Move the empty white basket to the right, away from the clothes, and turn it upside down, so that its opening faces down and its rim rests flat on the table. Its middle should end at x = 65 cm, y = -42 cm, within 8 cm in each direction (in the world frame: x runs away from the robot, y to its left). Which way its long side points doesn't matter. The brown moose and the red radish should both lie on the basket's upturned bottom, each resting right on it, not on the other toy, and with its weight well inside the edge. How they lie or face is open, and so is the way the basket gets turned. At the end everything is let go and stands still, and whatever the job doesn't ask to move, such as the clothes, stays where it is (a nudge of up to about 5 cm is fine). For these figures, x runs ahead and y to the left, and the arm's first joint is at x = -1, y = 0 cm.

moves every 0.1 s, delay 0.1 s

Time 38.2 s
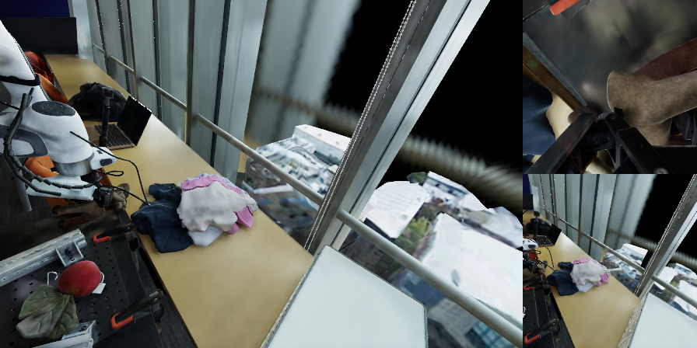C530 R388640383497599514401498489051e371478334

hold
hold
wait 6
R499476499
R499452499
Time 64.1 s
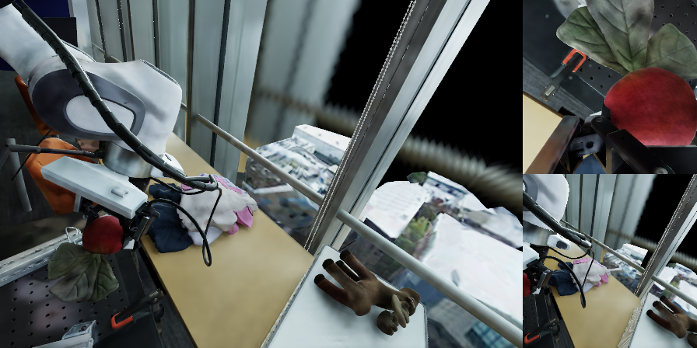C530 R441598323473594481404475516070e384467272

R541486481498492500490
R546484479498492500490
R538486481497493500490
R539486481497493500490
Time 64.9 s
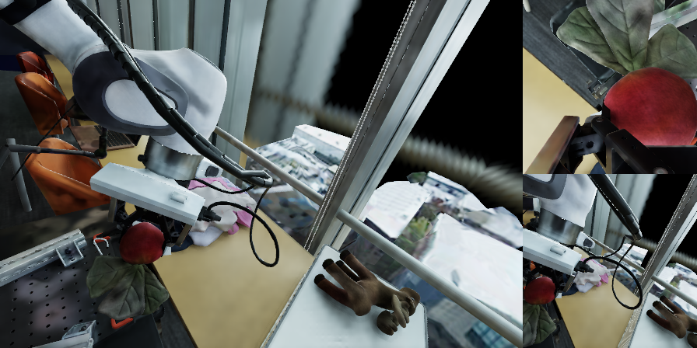C530 R463591316476595480403477504070e388467280

R538487488498493502490
R543485487499492502490
R535487489498494502490
R537488489498494502490
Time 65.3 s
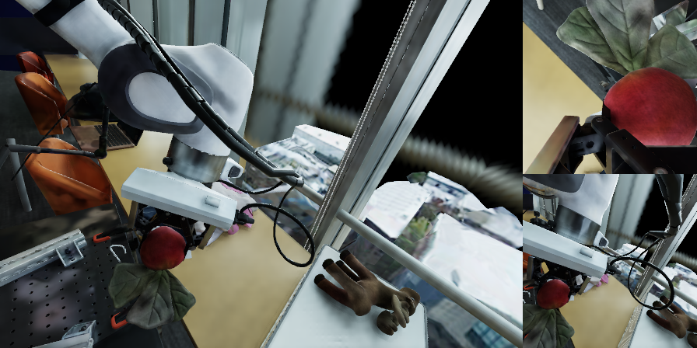C530 R474588313478595480403477497070e391467287

R539488489498493502490
R545487487498492502490
R536489488497494501490
R538490487497494501490
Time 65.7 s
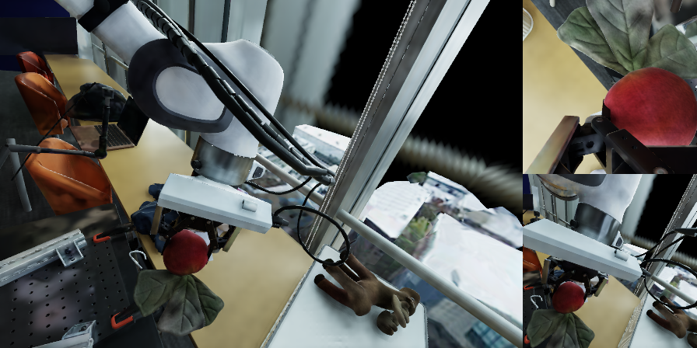C530 R483586311479596481403477492070e394467295

R540491486498493502490
R546490484498493502490
R538491485498494502490e522514532
R539492485497495502490e526517530
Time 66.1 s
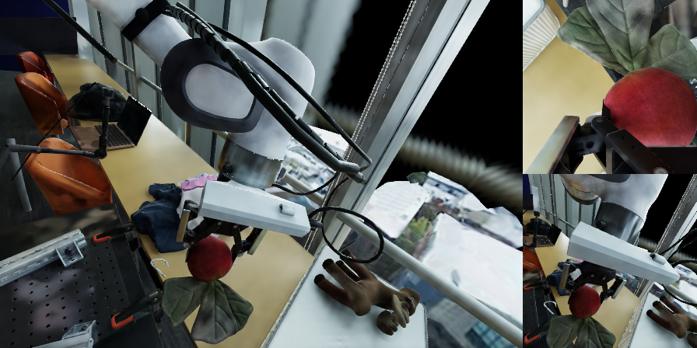C530 R496584307481596480404478485070e400471305

R540494487498495502490
R545493487499495502490
R536494489499496502490
R538496489498496503490
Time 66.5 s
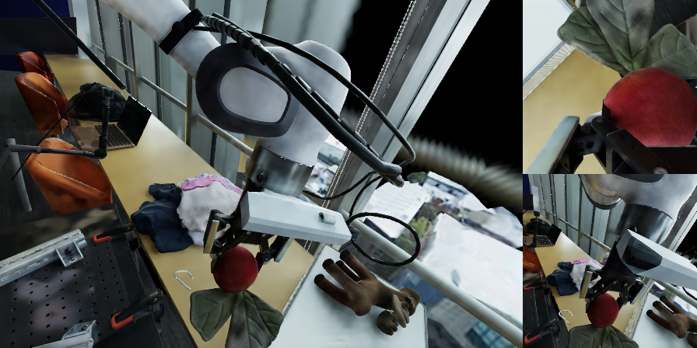C530 R507583303482596480404478481070e407475312

R541498490499495503490
R547499489499495502490
R538499490499496502490
R539501489499496502490
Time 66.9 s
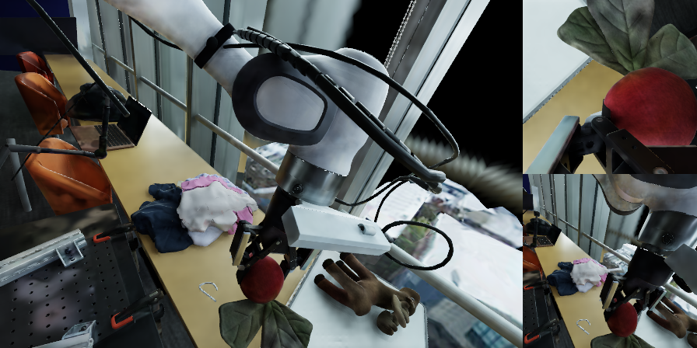C530 R517583301483596480405478477070e414480316

R541502490499495503490
R547502489500494502490
R538501491500495502490
R539504491500495502490
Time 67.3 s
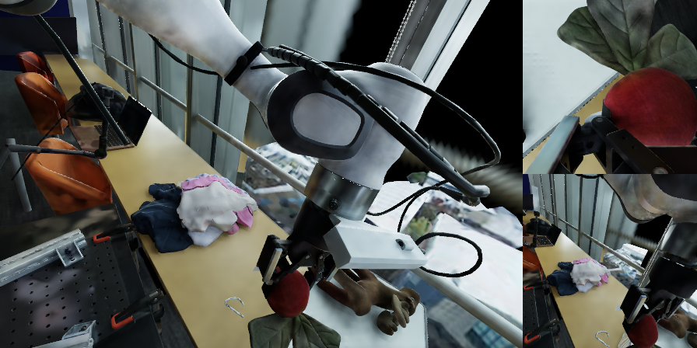C530 R530585297484596479407478472070e424489318

R541505491500495502490
R546506491500494502490
R538504492500495502490
R538509491500495502490
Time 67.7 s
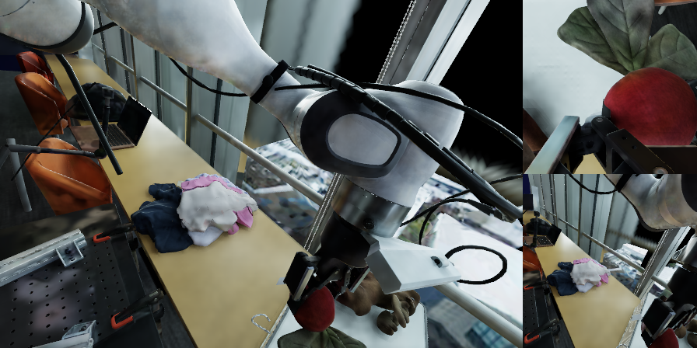C530 R540587294484597479408478467070e433497317

R539514492500495502490
R541517492500495502490
R534514494500496502490
R524518496500497502490
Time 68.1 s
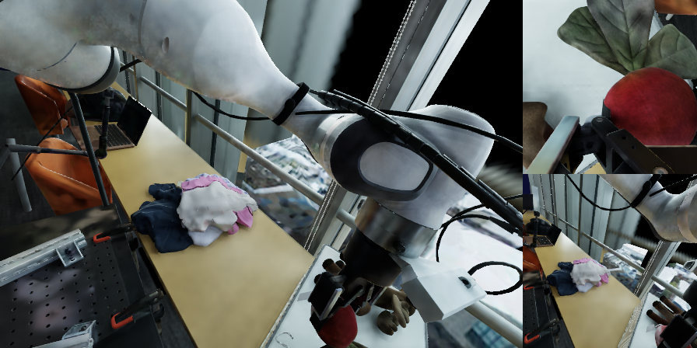C530 R550592291485597479410478463070e441507314

R515518499
R509517502
R506514502
R505511502
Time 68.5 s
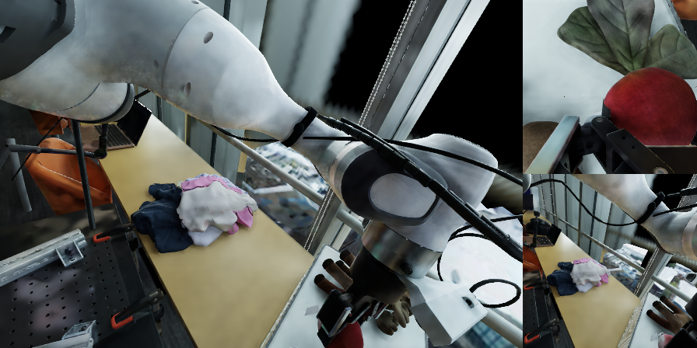C530 R553599291483596479411476462070e445514312

R505508501
R505507501
R505509501
R505511501
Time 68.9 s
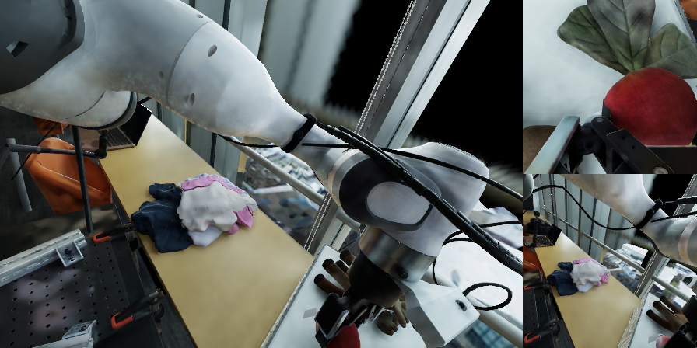C530 R553601291483596478411476462070e446515312

R506513500e505506493
R506511500e504505493
R505508499
R505504498
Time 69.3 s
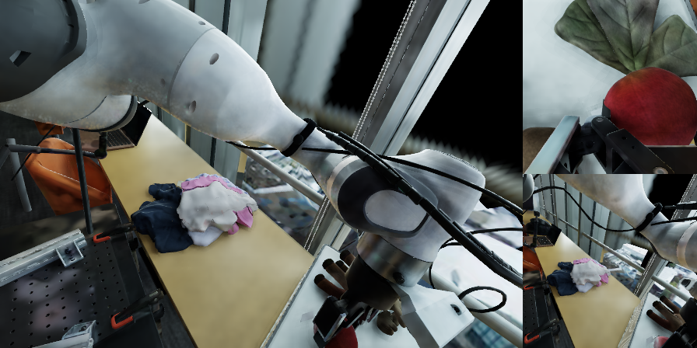C530 R553604291483597481411476461070e446516311

R505502498
R504501498
R504501498
R504500498
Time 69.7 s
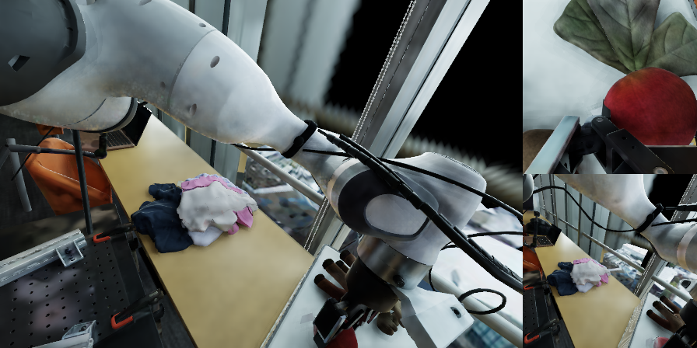C530 R554604291483597480411476461070e447516311

R503500499
R502499499
hold
hold
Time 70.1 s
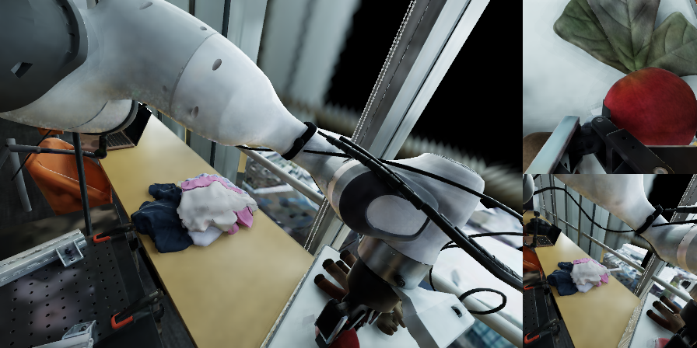C530 R555604291484596479411477461070e447517310

hold
hold
hold
R499499500500500500519
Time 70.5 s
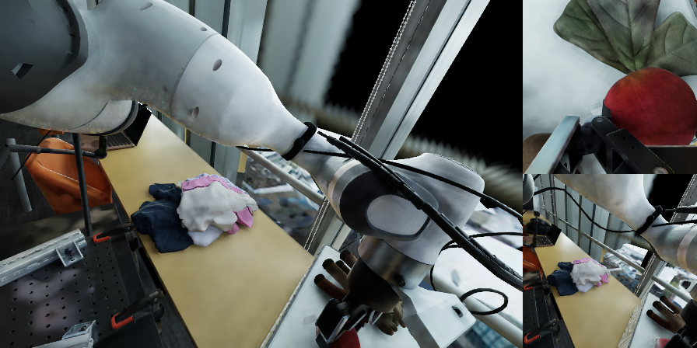C530 R555604291484596479411477462070e447517310

R499499500500500500519
R499499500500500500519
R499499500500500500512
hold
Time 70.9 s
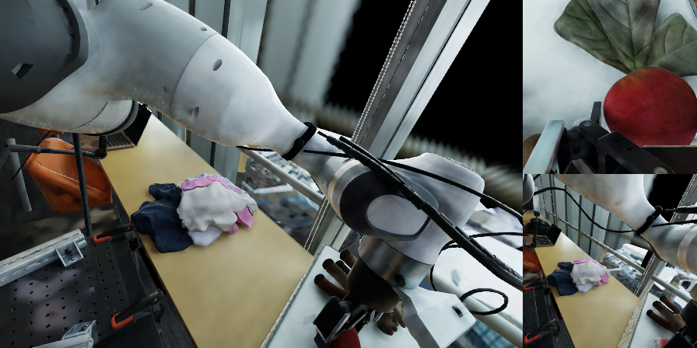C530 R555604291484596479411477462089e447517310

hold
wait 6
R502480504
R505461508
R507443513
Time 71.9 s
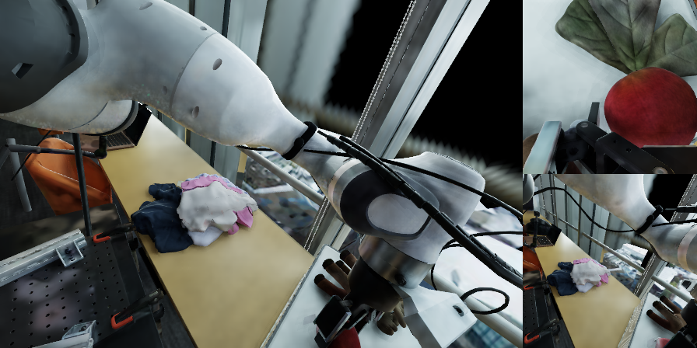C530 R555603291484596479411477462089e447517310

R508432515
R509430515
R510432513
R510457508
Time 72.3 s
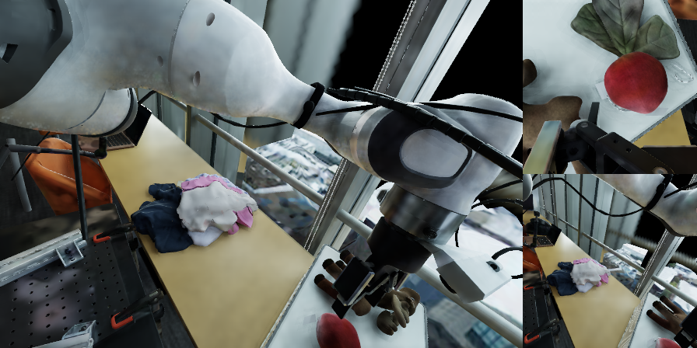C530 R557579296484597480410477462089e448518306

R509483503
R506503501
R504511501498500502500
R502511502498500503500
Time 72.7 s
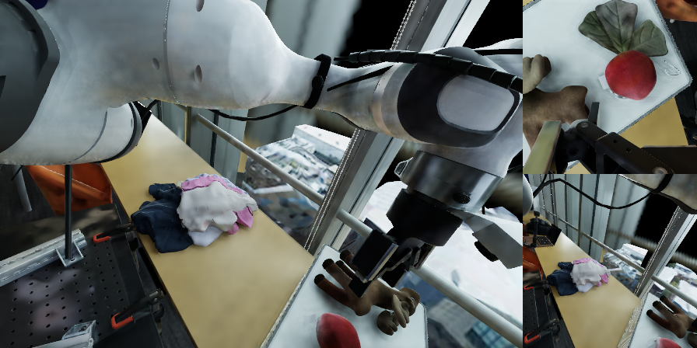C530 R559574296485597480410478462089e451524301

R503505504
R504497505
R504490506
R503488505
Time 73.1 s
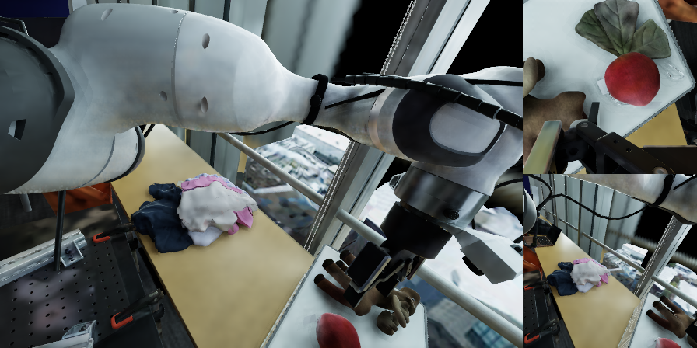C530 R559577296484596479410477462089e453528299

R501492503
R500497501
hold
hold
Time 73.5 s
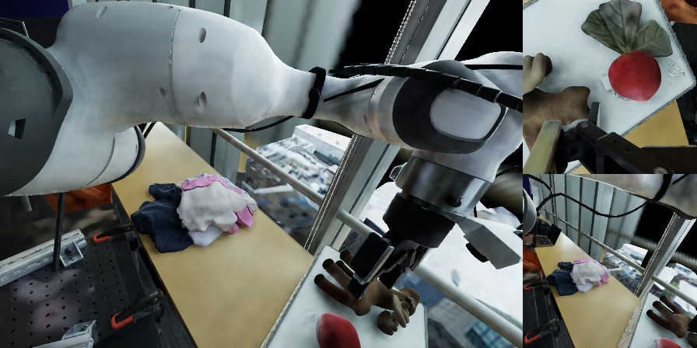C530 R560575297486597479410478461089e453528299

hold
hold
hold
hold
hold
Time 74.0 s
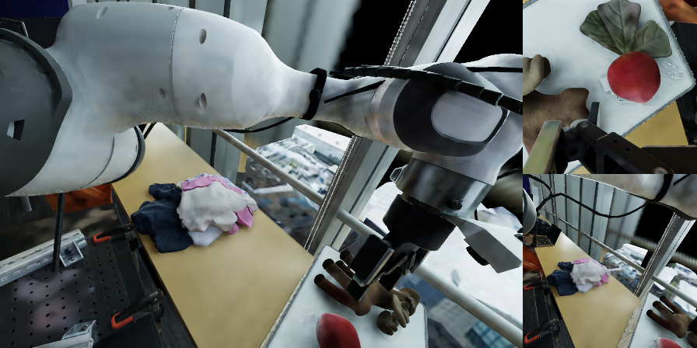C530 R559576297485597479410478462089e453528299

R500498502
R501498502
R501498502
R501500502
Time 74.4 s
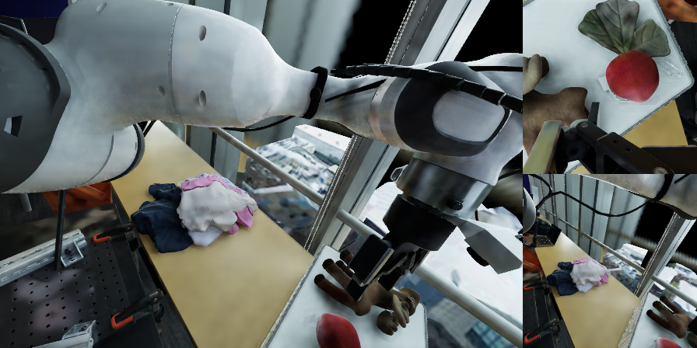C530 R559575297485597479410478462089e453528299

R502501501
R502501500
R503501499
R502500499
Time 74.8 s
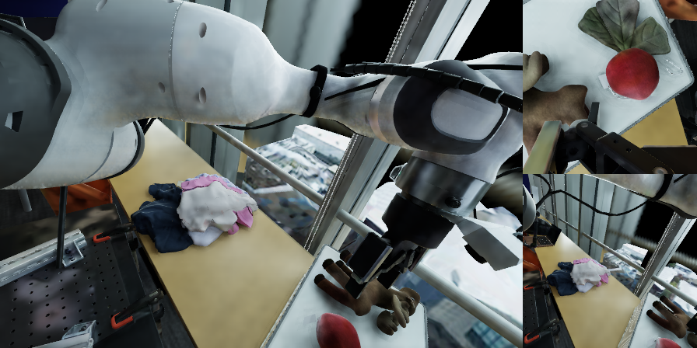C530 R559575297485597479410478462089e452527300

R502500499
hold
hold
hold
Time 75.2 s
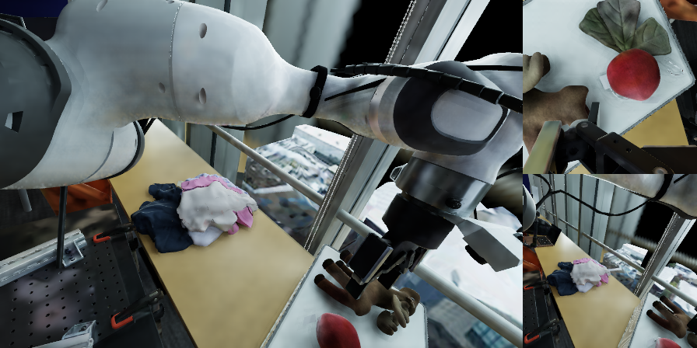C530 R559575297485597479410478462089e452527300

hold
hold
hold
hold
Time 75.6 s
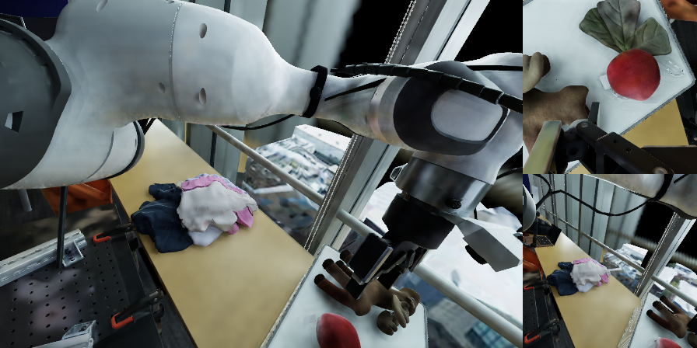C530 R559575297485597479410478462089e452527300

hold
hold
hold
hold
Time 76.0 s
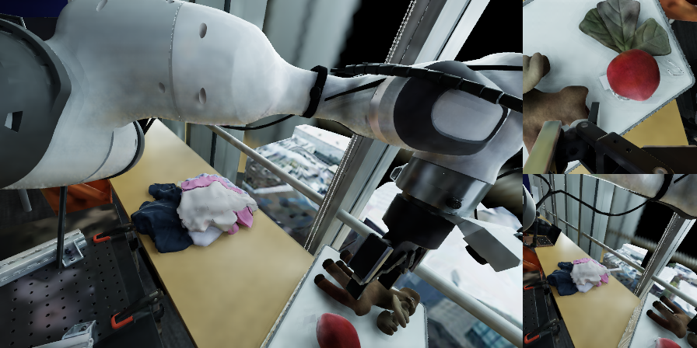C530 R559575297485597479410478462089e452527300

done
